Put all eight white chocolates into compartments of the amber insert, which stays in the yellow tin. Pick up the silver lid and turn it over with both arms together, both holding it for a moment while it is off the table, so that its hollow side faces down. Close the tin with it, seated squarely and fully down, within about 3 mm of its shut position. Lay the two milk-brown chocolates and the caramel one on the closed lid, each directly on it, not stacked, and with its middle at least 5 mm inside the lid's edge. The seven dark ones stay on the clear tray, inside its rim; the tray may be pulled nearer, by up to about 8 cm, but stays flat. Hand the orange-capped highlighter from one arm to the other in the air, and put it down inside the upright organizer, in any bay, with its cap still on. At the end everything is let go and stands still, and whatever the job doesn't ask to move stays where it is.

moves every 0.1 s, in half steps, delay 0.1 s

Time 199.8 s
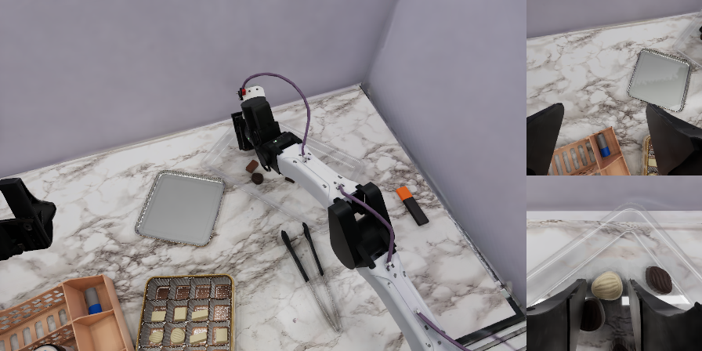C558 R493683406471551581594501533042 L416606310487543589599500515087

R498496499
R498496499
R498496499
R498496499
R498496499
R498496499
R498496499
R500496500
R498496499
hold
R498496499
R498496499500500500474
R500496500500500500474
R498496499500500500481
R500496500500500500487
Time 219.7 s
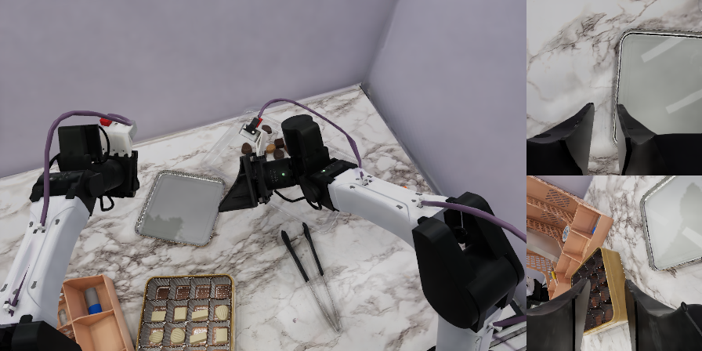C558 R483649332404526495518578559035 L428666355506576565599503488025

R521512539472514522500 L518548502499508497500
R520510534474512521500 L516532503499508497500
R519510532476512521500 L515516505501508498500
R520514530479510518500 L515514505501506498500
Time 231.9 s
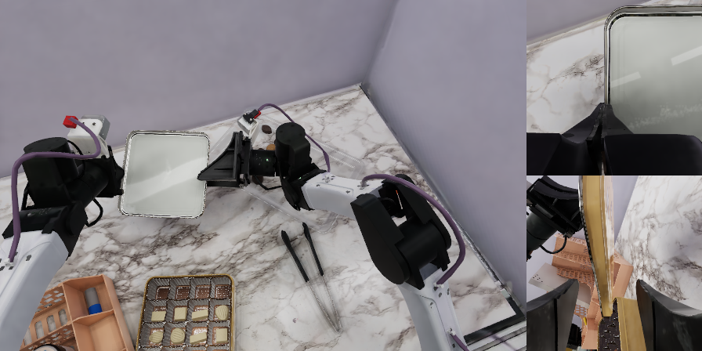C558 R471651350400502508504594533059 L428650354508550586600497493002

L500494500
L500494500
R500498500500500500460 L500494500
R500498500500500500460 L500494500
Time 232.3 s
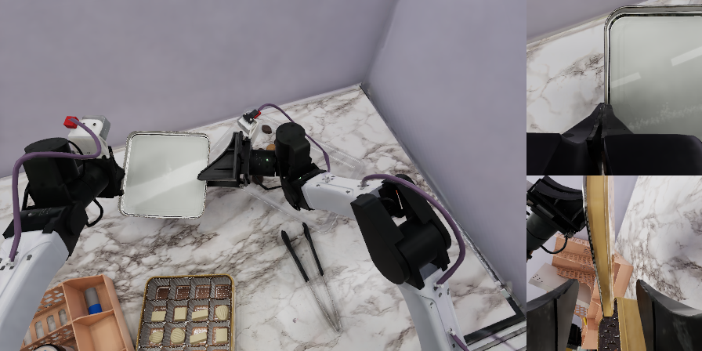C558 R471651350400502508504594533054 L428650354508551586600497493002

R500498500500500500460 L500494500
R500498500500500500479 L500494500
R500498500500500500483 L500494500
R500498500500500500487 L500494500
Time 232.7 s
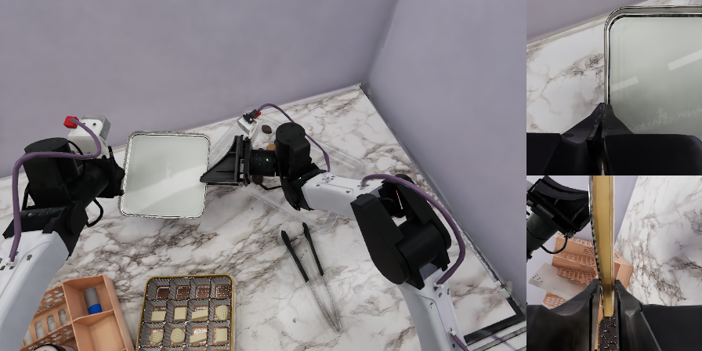C558 R471651350400502508504594533013 L428650354508551586600497493002

R500498500500500500487 L500494500
R501498498500500500487 L499496502
L499494502
L499494502
L500494500
L500496500
L500496500
L499496502
L497496501
L499496502
R513486498509502497490 L512484502509500499499
R527474496518504496490 L525474502518502496499
R542458495532506494490 L539460503532504494499
R554438495542508493490 L549440504543506491499
R559420494553506492490 L558416509552506490499
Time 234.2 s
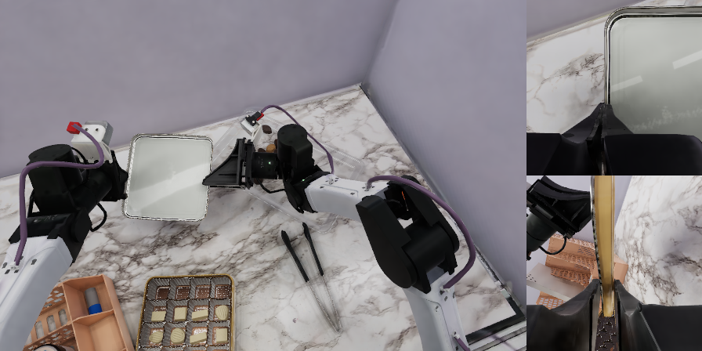C558 R473651348401505510509593537013 L430651353510547588600495492002

R564412498557506494490 L563406513556508489499
R564416498558506492490 L563408513556508489499
R563426496556506491490 L562418510554508489499
R562434491554506491490 L563426506553508488499
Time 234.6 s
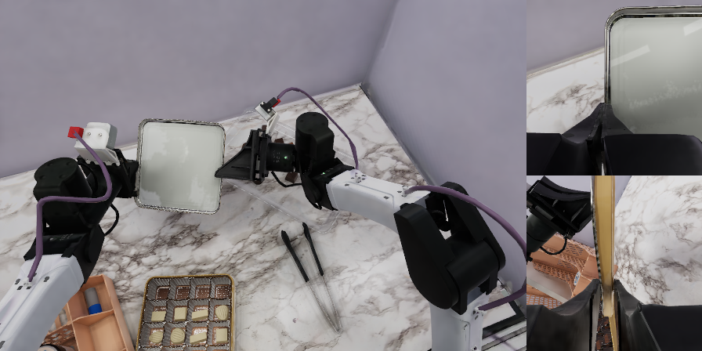C558 R481642348401506515514583554013 L437642354514527595599494487002

R562436491554504491490 L562428504553508488499
R561436489554504491490 L563426502553508488499
R561436489554504489490 L563424502553508486499
R561440489553504488490 L563430502551508485499
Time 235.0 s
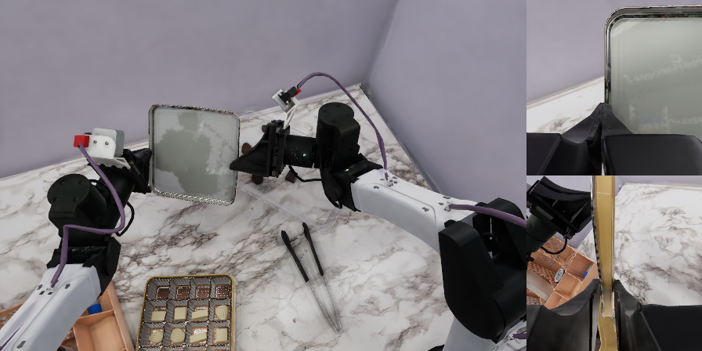C558 R490631347403507522521565573013 L447632355520500598598493480002

R563450489551504487490 L563440502549508485499
R560462491547504484490 L565452503547508484499
R560472491546504484490 L565464503544508483499
R560472491546504484490 L563462502544508483499
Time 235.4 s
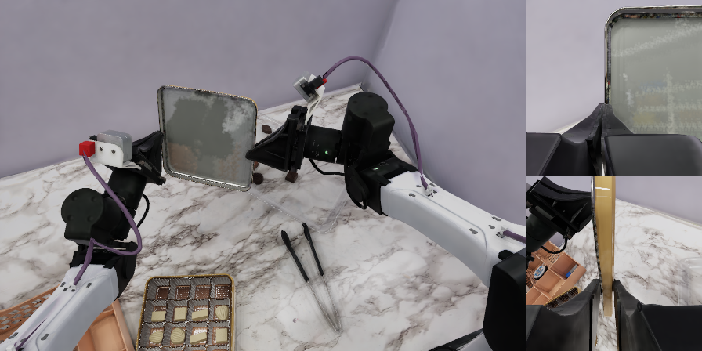C558 R498620345404504527526544586013 L456620356523475594597495474002

R560468491546504484490 L565454503545510485499
R556466491545504485490 L560448503544508487499
R551466492542504487490 L554448503542508489499
R534484492528502491490 L535468501528506491499
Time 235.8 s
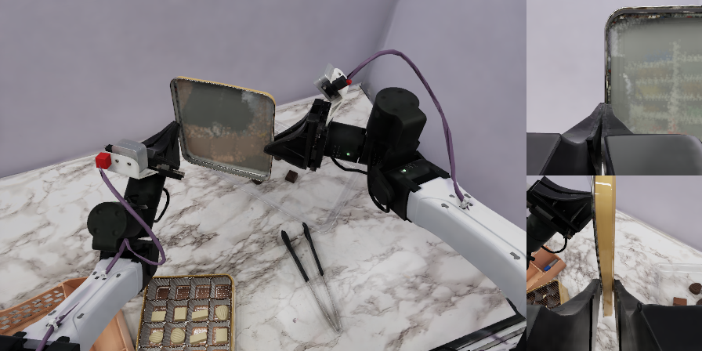C558 R506613344405504532532523592013 L464614356525454585595495470002

R520502496515500492490 L523486501515504492499
R511516499506498494490 L512502502504502495499
R508520503 L509508505
R508520503 L509510505
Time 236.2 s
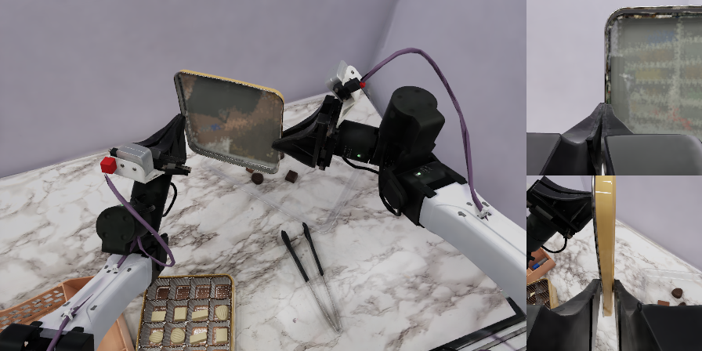C558 R509610343406502533533514593013 L467610356525446580595497468002

R508520503 L509510505
R506520502 L509508505
R504516501 L507506504
R502512501 L503500503
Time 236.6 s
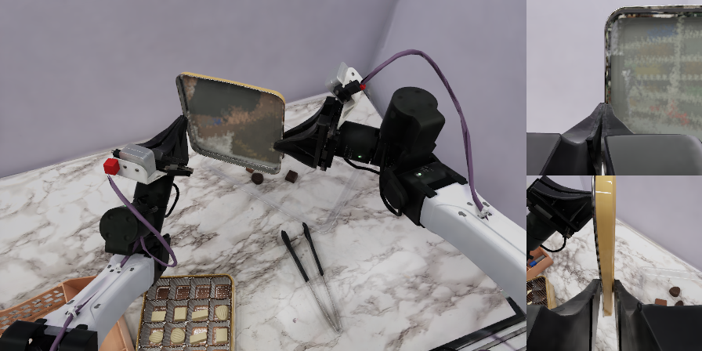C558 R510611343406503533533512593013 L468612356525446581594496467002

R498508499 L499494502
R496508499 L500494500
R496506499 L498494499
R496508499 L500494500
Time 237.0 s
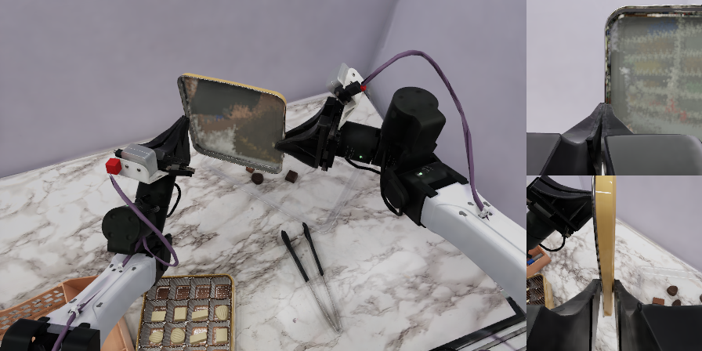C558 R510611344406504533533511594013 L468612357525446581594495467002

R497506497 L500494500
R497506497 L498494499
R497506497 L498494499
R497506497 L498494499
R497506497 L498494499
R498506499 L498494499
R498506499 L498496499
R498506499 L498496499
R498506499 L498496499
R498506499 L498496499
R500506500 L498496499
R500504500 L498494499
L499494497
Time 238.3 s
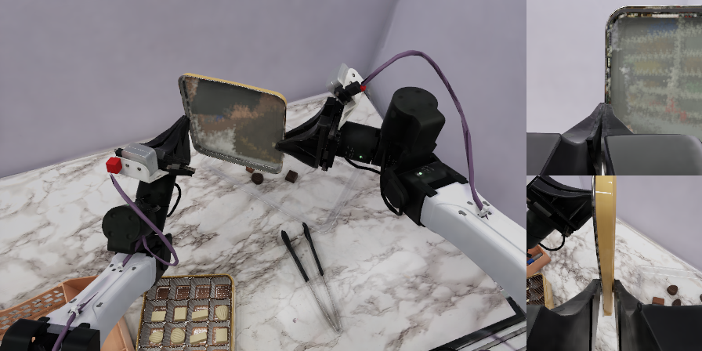C558 R510612344406504533533511594013 L468612357525447581594495467002

L499494497
L499494497
L499494497503500499529
L499494497503500499529
L499496497502500501525
R504484508505506504490 L502512501
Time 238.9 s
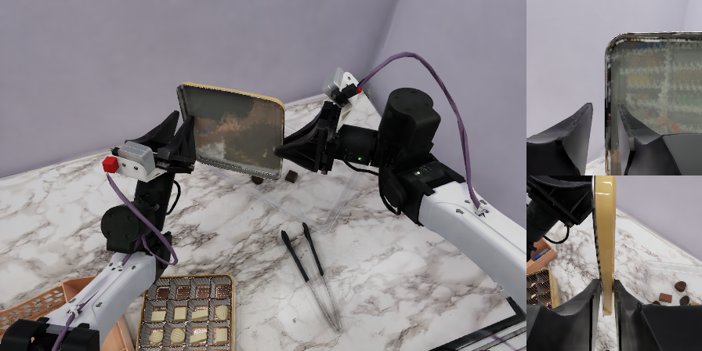C558 R510615342405507530530515594013 L468609356524444579594494467029

R503474509511508504490 L504520501494500504500
R503474509511508504490 L503520503494500504500
R503474509511506504490 L503520503494500504500
R503474509511506504490 L503520503494500504500
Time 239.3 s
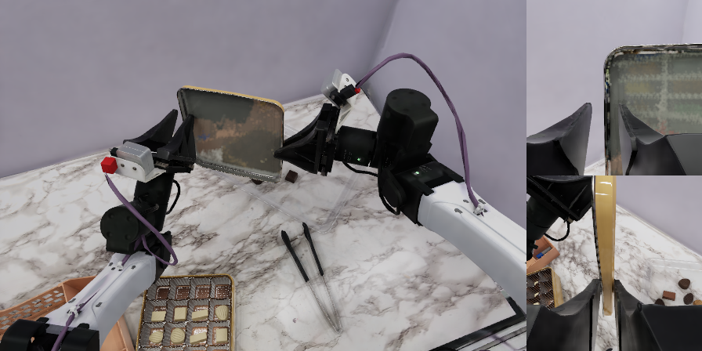C558 R510615342405507529530517594013 L467609356524443579594494467030

R503478505509504503490 L503520503494502504500
R501482503508502503490 L493516483494500504500
R503486499 L485512463494500504500
R503490497 L456504456488496504500
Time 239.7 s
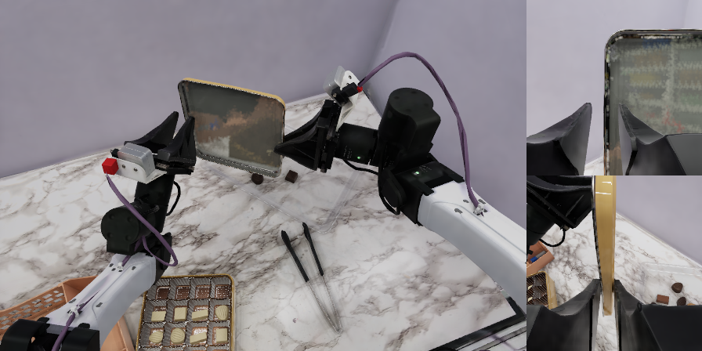C558 R510614344405505532532514594013 L467612356524446581594493467030

R501492496 L429470453488492504500
R499492496 L430448464495492503500
R497500491509498499490 L418452466489490503500
R494510485516496497490 L420476469478490503500
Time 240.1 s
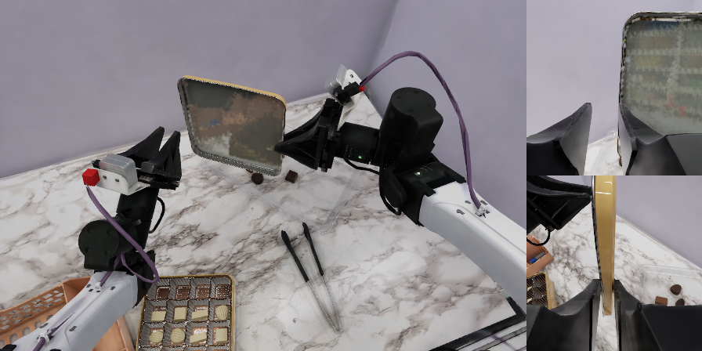C558 R510612343405504532532512594013 L460611349522452585595493471030

R494514485518496496490 L433508473469492504500
R489522477530492491490 L434506463463488504500
R482524471544488489490 L434502453458486505500
R480530464553486488490 L433506442451484507500
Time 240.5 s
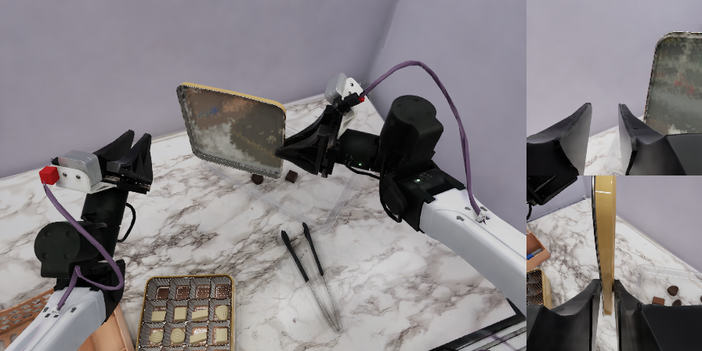C558 R510614342405503531531507595013 L450608345519461590597492476030

R479530461559484488490 L429502436449480508500
R481528462561484487490 L427510435447480508500
R479524461563484487490 L426530437441478508500
R480524460566482486490 L424544439436478508500
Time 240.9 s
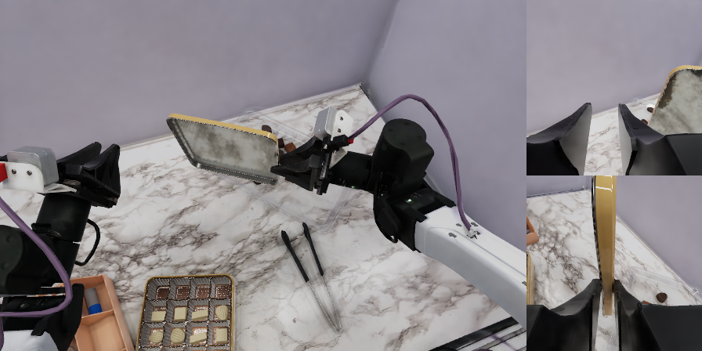C558 R508620336403503526525482595013 L441602333512481597599491486030

R478524459566482486490 L421546440436476508500
R480526460565482488490 L420528437440476509500
R480528460563482487490 L420508431444476509500
R480530460563482487490 L422500425446476509500
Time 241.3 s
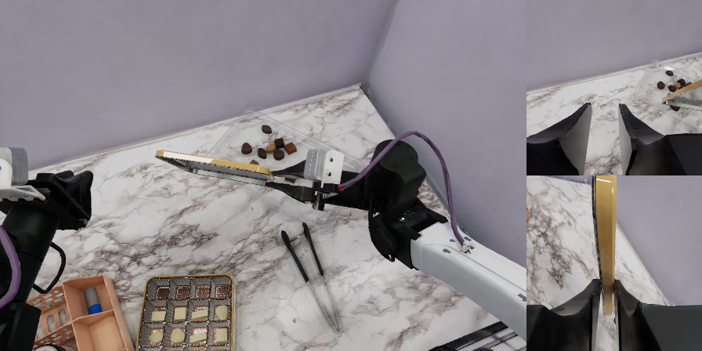C558 R505624330402503520516456588013 L430607324502510599600492499030

R478530459563482487490 L423498422446476509500
R479530457563482487490 L431504428449478508500
R477532454563480487490 L438510433453482508500
R477532448563480487490 L457514452466486506500
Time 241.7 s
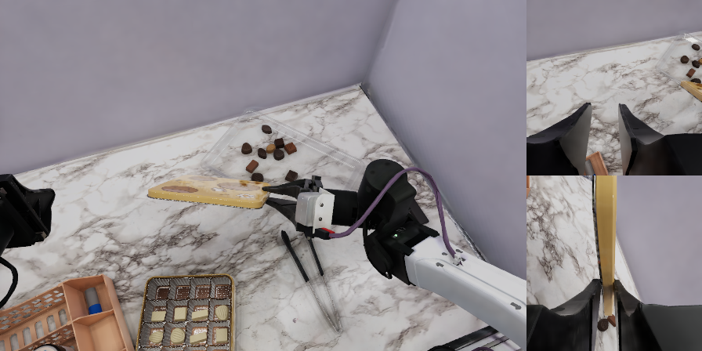C558 R503629324401504513507433574013 L420604315492531595599496510030

R473532442563482487490 L472516472478492503500
R469534429561482487490 L483512488487494502500
R465534421561484487490 L486500497495496503500
R476526446547490491490 L486488504
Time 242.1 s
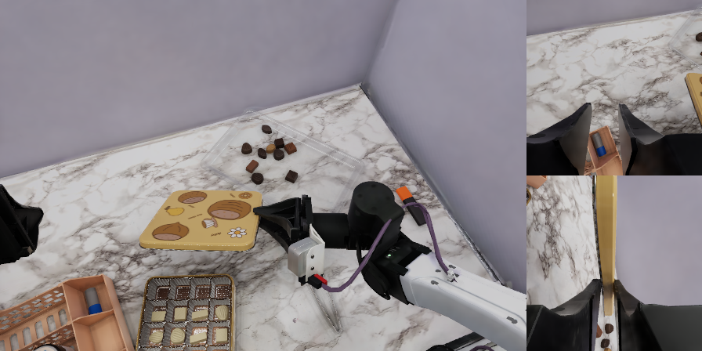C558 R498633314400508504496416554013 L418608309489543589599498513030

R477526448543492491490 L485484508
R475530447541494491490 L487484508
R474532439539494490490 L489494509
R468532426539492490490 L494504506
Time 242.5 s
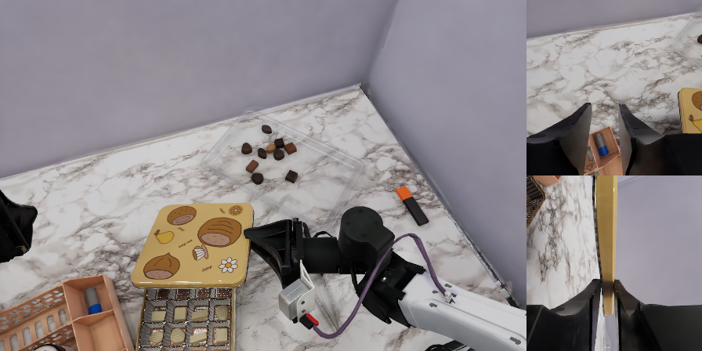C558 R495636304401511501490407535013 L417605309487542590599500515030

R471530429541494491490 L496508505
R470530431540496492490 L499502504
R470538431540496492490
R470542433540498492490
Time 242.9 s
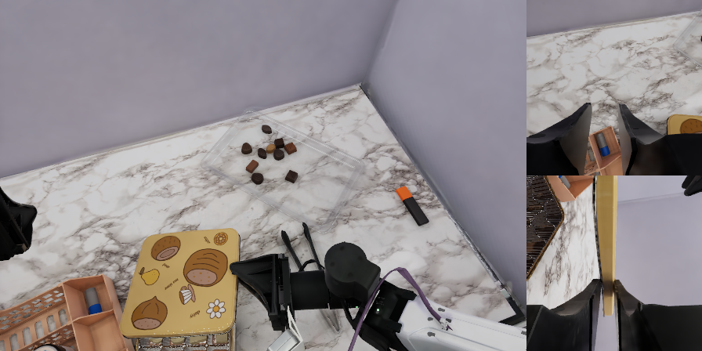C558 R490641291401516497484403518013 L416607310486543589599500515030

R473542442538498494490
R477554463532500494490
R483566482523502493490
R489570494517504493490
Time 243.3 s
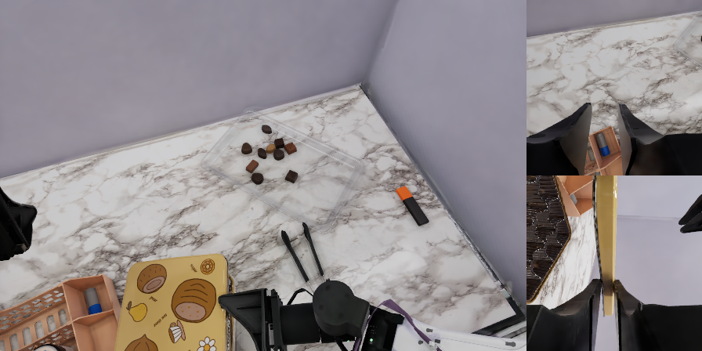C558 R486645280402518495482402502013 L416606310486543589599500515030

R493552496512502496490
R492536497510500501490
R492528499508500503490
R492534497506498502490
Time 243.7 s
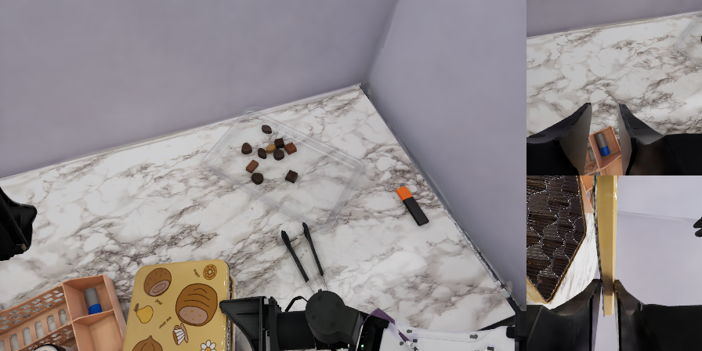C558 R486653280402521498480402498013 L416606310486543589599500515030

R496538494
R496534494
R496530494
R496530494
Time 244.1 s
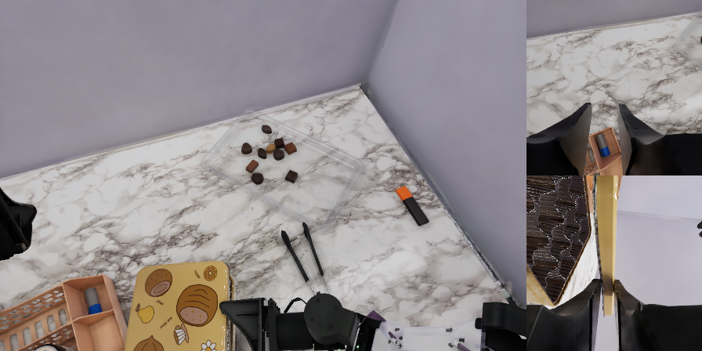C558 R485656280402520498480402498013 L416606310486543589599500515030

R498530493
R498528493
R498524493
R498520493
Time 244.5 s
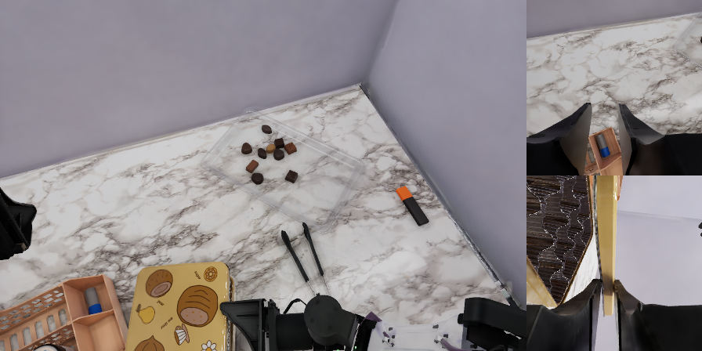C558 R485658280402519498481402497013 L416606310486543589599500515030

R498520493
R498524493502498494490
R498524493502498494490
R498522493502498494490
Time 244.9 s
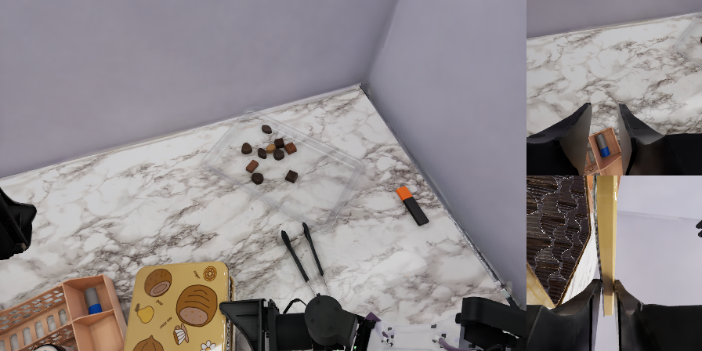C558 R485658280402518498482402497013 L416606310486543589599500515030

R499516496
R500504500
hold
hold
